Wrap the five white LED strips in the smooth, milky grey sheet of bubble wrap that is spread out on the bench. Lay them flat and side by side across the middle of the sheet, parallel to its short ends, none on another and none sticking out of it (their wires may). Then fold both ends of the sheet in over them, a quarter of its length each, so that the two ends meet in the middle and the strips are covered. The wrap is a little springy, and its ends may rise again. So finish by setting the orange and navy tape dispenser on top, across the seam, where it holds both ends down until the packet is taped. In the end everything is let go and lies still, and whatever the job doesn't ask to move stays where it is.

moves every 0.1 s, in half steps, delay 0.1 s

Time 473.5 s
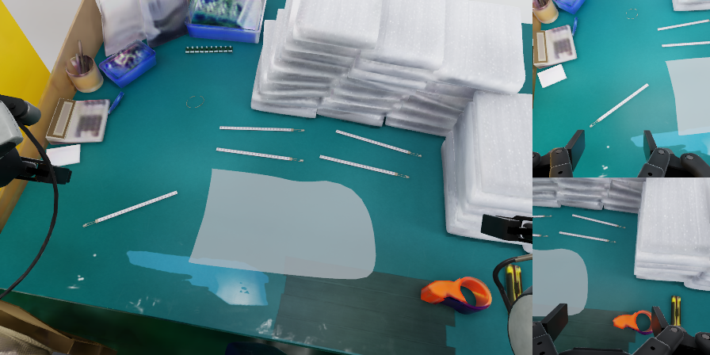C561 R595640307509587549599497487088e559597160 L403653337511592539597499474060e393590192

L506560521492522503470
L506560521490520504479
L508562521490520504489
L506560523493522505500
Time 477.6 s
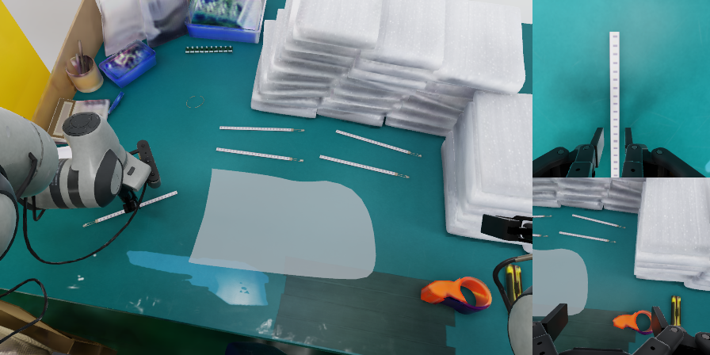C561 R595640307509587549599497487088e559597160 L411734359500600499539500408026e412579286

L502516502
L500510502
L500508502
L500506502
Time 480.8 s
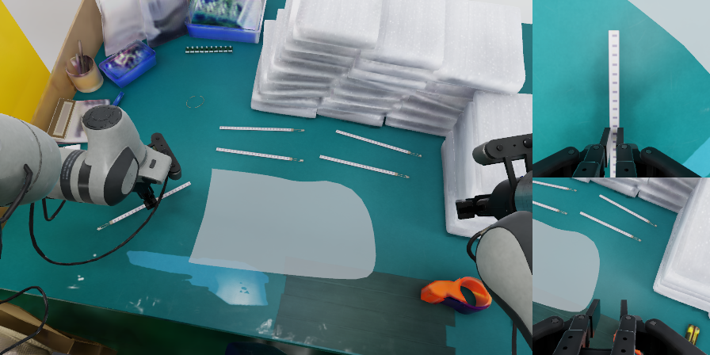C561 R588659325496592540598497518025e573578183 L425727358500600500553500415010e413576278

R486544549492478501500 L554502493500482500490
R486544549494478499500 L556504493500484500490
R484544549494480499500 L556504493500482500490
R484546549494480499500 L554502495500482500490
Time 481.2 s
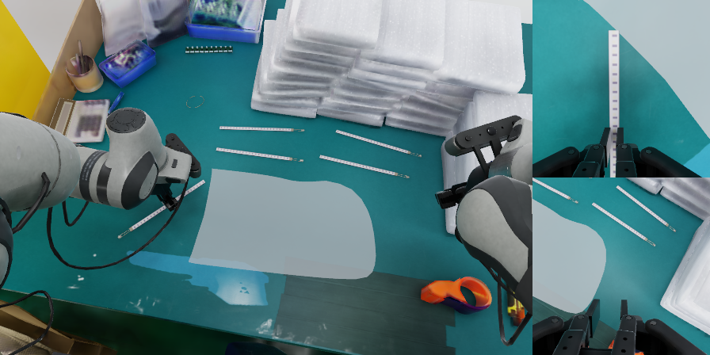C561 R585669334491594533594498533026e577572200 L437727356500600500563500423010e416576278

R486548549491478497500 L556502493498484500490
R486546549493478497500 L556502493498482500490
R484544549493480497500 L556502495498482500490
R484546549493480497500 L556502495500482502490
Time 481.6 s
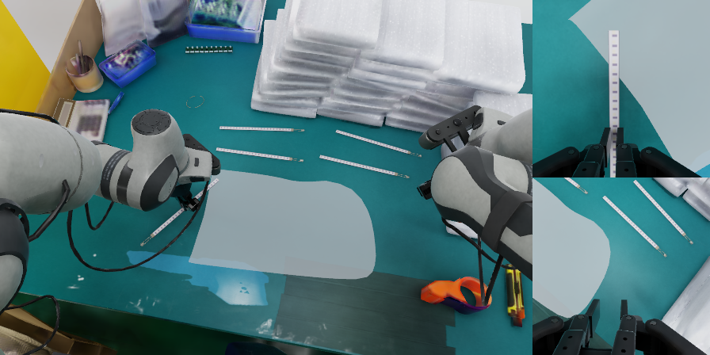C561 R581679344488596526588498548026e577569219 L448727355500600500573500432010e420577278

R484546549493478497500 L556502493500482502490
R484546549493478497500 L554502493500484500490
R486546549493480497500 L552502493498484500490
R486544549493480497500 L554502495498482500490
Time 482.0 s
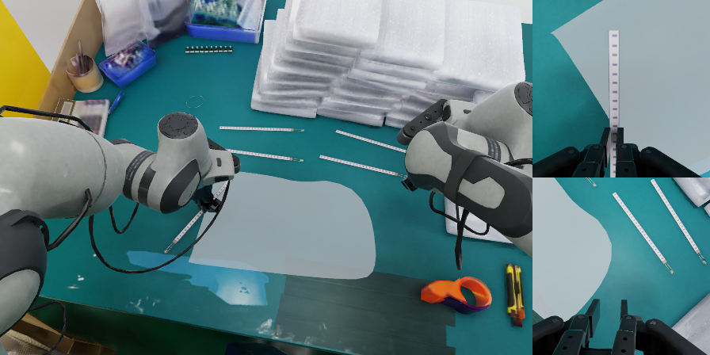C561 R578689353488597520579498561026e572570237 L460727353500600500581500442010e425579278

R484546549493480497500 L558502492500482500490
R484546547493480497500 L558502492500482500490
R484546547493478495500 L554502493500482500490
R486546549493478495500 L556502495498484500490
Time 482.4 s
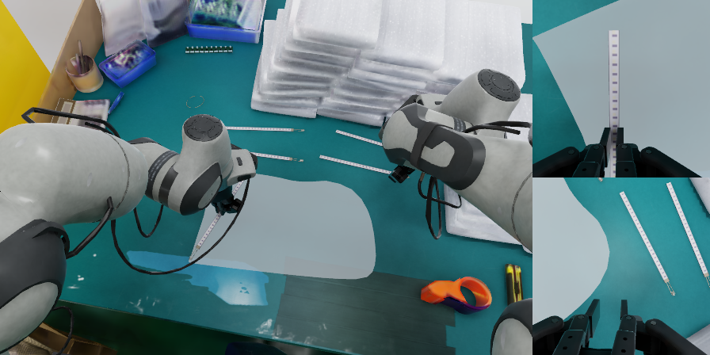C561 R575699363488598513568498573026e567575253 L472727351500600500588500453010e429580278

R486546549493480495500 L556502493498484500490
R486546549495480495500 L556502493498482500490
R484546547495480495500 L556502493500482502490
R485546547495478495500 L556504493500482502490
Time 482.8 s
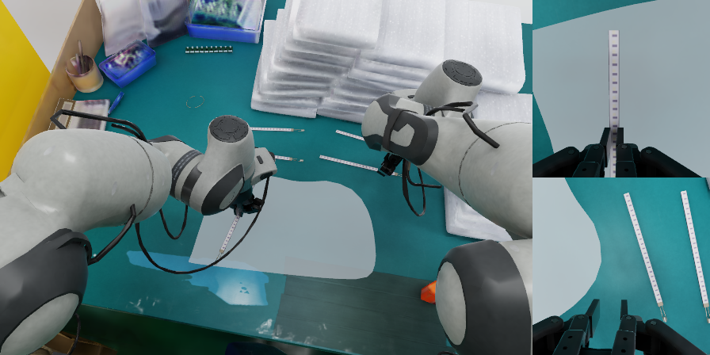C561 R571709373491599507556499583026e562583267 L483726350500600500594500465010e434582278

R488546549495478495500 L556504493500482500490
R488546549495480493500 L554502495500484500490
R487544543495482493500 L550500494498484500490
R488536538497484494500 L544502495498486502490
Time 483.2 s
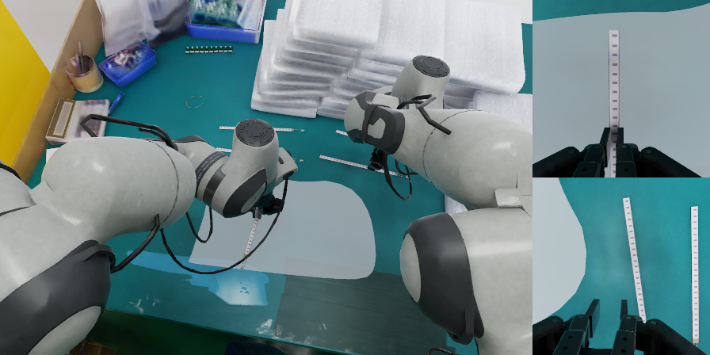C561 R568719382495600503542499591026e559593278 L495727348500600500597500477010e439585278

R493526530497488496500 L534502496500490500490
R498512514498494498500 L518502499
R496512513498494498500 L514502498500496500490
R496514515500492498500 L516502497498494500490
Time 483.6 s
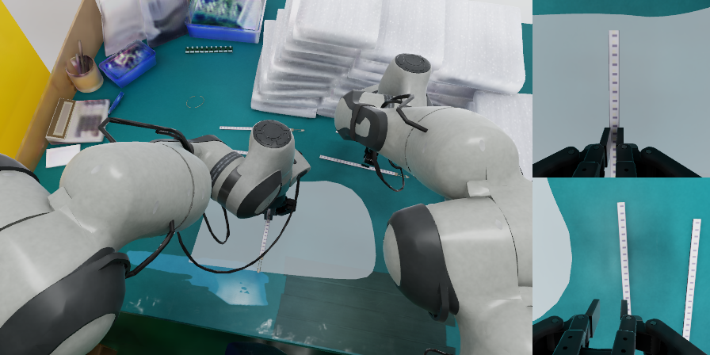C561 R567724387497600501535500594026e558599284 L501727348500600500599500483010e442587277

R497518517498494498500 L520504497498494500490
R498514512498494498500 L518504497500494500490
R498508511 L514502498
R496508511500496498500 L514502498500496500490
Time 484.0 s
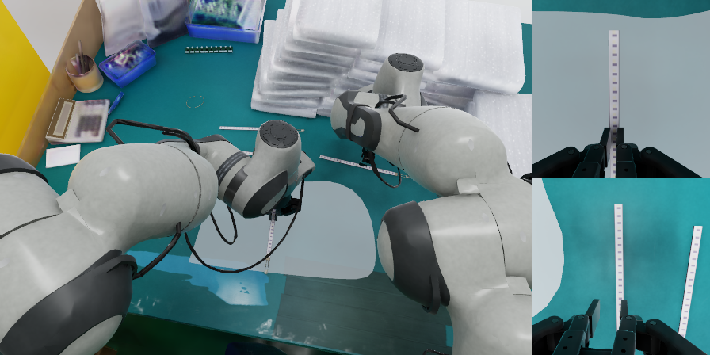C561 R566726390499600500530500595026e558603286 L504727347500600500599500487010e443588278

R498512511500494498500 L512502500
R498514511 L512504500498496500490
R499506506 L508502499
L504502497
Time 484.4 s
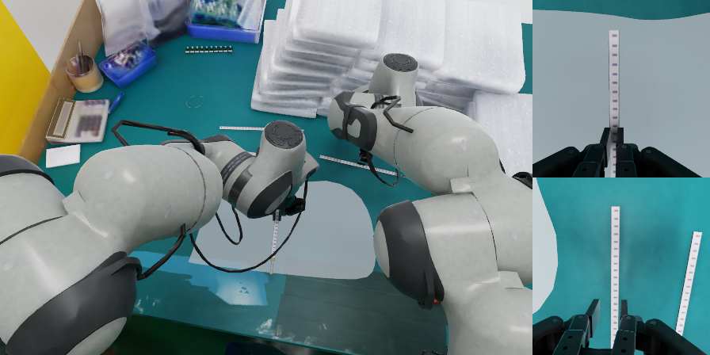C561 R565728392500600500528500596026e557605288 L506727347500600500599500489010e444588278

hold
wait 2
R498516500 L502516500
R498528502 L502526502
R499534504 L503530506
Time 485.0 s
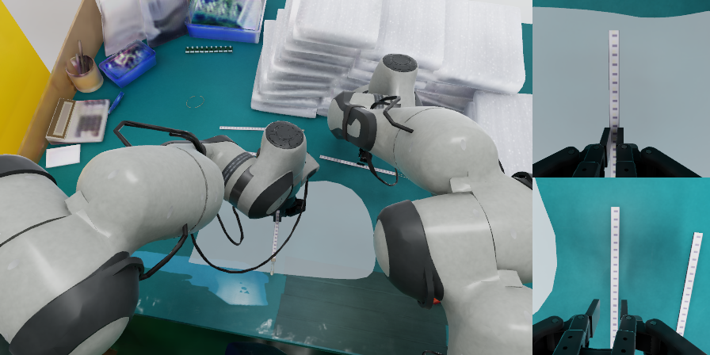C561 R565730392499600500528500596026e557605288 L506728347500600499599500490010e445589278

R499524506 L503520506
R499514504 L502514502
R498512502 L502514500
R500516502 L502516502
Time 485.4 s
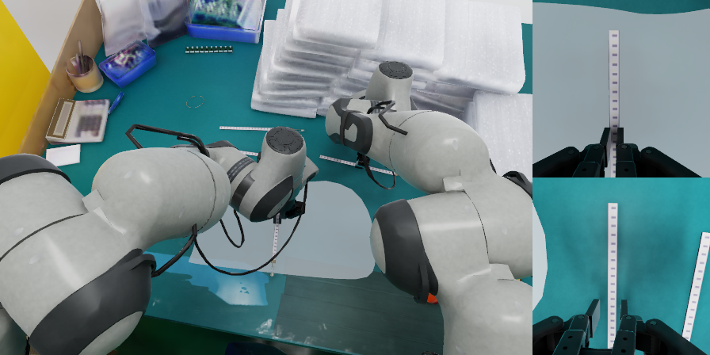C561 R565734392500600500528500596026e557608290 L506733347500600499599500490010e447591279

R500516502 L502514502
R498512502 L502510502
R498508502 L502510502
R498506502 L500506502500500500514
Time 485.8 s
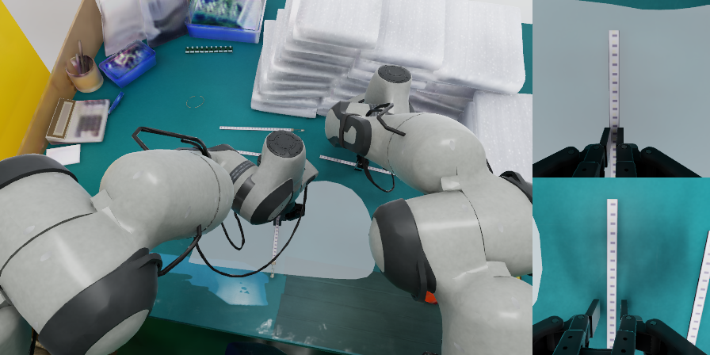C561 R565737392500600500528500596026e557609291 L506735347500600500599500490010e448593280

R500506502 L500502502500500500508
R498504502 L502500502500500500507
R498502502
hold
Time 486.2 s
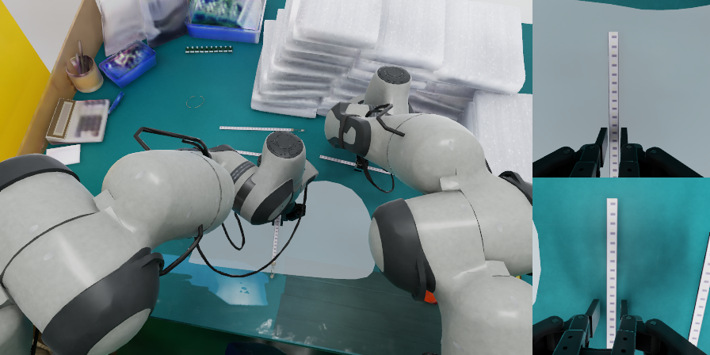C561 R565738392500600500528500596026e557610291 L506736347500600500599500490017e448593280

hold
R500500502
R500498502
R500498502500500498474
R500498500500500498474
R500500498500500498477
R502500498500500500486
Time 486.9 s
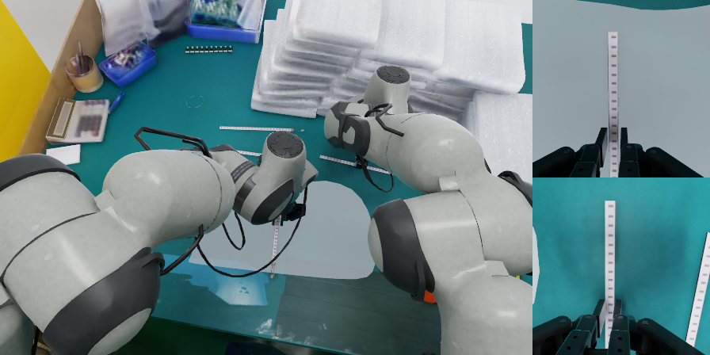C561 R565737393500600500528500596011e557610291 L506736347500600499599500490017e448593281

R504500497500500500490
R502500500500500500490
R498498500500500500490
hold
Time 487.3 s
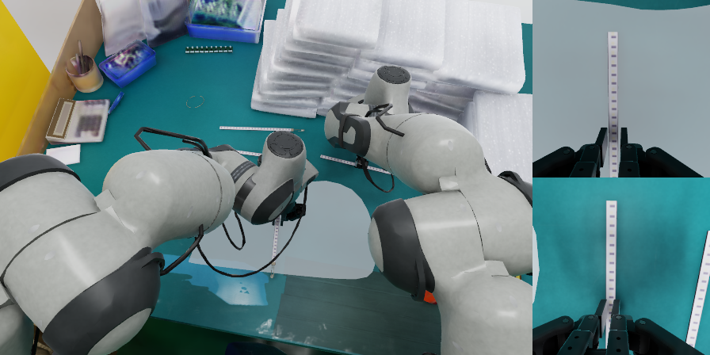C561 R565737392500600500528500596010e557610291 L506736347500600499599500490017e448593281

hold
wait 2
L500482500
L498466502
L493458517500486500509
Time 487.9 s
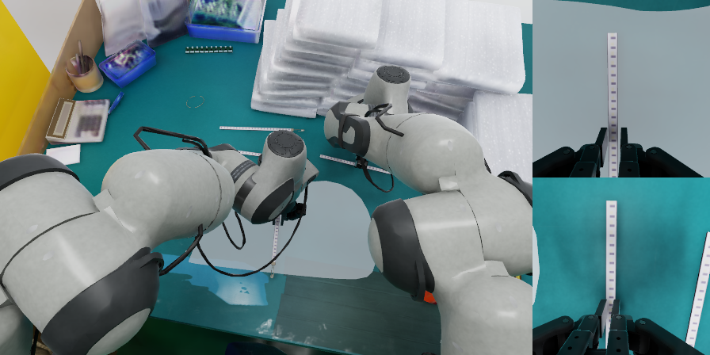C561 R565737393500600500528500596010e557610291 L507734348500600500599500490017e448593280

L485464533500472500509
R500484498 L485486545500466500505
R500466498 L487498545500464500500
R488450486500510500490 L487504545500464500500
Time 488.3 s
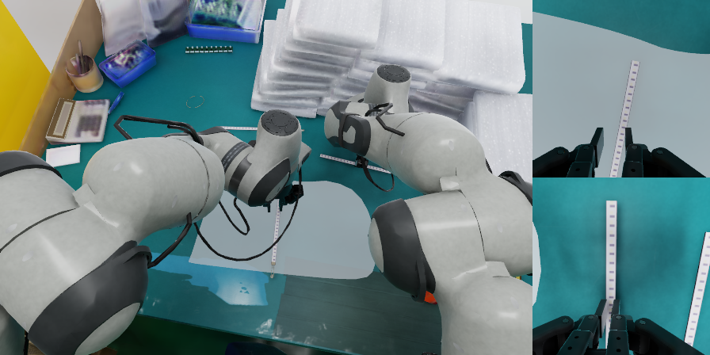C561 R565735393500600500528500596010e557608290 L504728355500600500599500511026e445591281

R475448474498520500490 L489502544500464500500
R461470460500530498490 L489498546500466500500
R456488455500536498490 L487498547500466500500
R455504451502536500490 L487500545500464500500
